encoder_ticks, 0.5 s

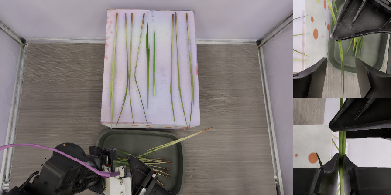R joints 61 68 45 15 5 -83, 237 32 282, 54 83 -15, 18 6 98, 6. L joints -33 81 95 -68 30 48, 235 77 292, 14 -69 -71, -99 -5 -15, 52. Camera 298 -5 851, 21 -2 -98, -1 -100 2
2743,2825,2556,2220,2106,1106,6,1671,2973,3127,1274,2389,2594,52

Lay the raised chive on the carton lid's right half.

2743,2826,2556,2220,2106,1106,2,1671,2963,3108,1279,2395,2606,52
